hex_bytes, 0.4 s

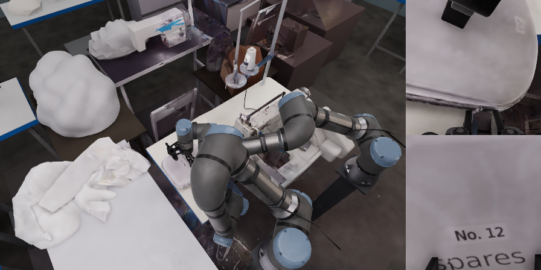R -95 1136 639, 0 100 0, -54 0 84, 88. L 17 1157 563, -10 74 66, 70 -42 58, 22. Camera 1201, -1 81 58, 100 1 0

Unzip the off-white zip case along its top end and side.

8008008008008008000077F58488167ED8007E7C1E
